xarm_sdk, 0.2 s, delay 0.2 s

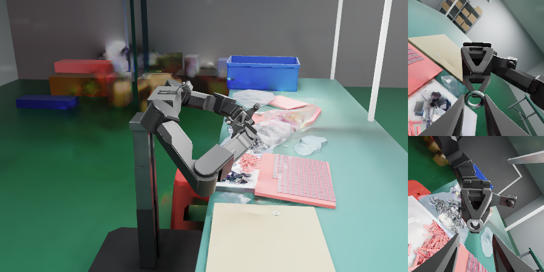R 467 -31 225, 0 100 0, 68 0 73, 41. L 468 17 222, 1 -100 0, -72 -1 69, 25. Base. Camera 416 -1746 811, -7 94 -34, 100 7 0
right.set_servo_cartesian([467.2, -31.5, 225.4, 90.4, -43.1, 179.7])
right.set_gripper_position(350)
left.set_servo_cartesian([468.4, 16.7, 222.3, 90.2, -46.1, 0.6])
left.set_gripper_position(210)
base.move(0.0, 0.0, 0.0)

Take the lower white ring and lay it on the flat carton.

right.set_servo_cartesian([467.2, -31.4, 225.4, 90.3, -43.1, 179.8])
right.set_gripper_position(360)
left.set_servo_cartesian([468.1, 16.3, 224.7, 90.1, -46.3, 0.6])
left.set_gripper_position(171)
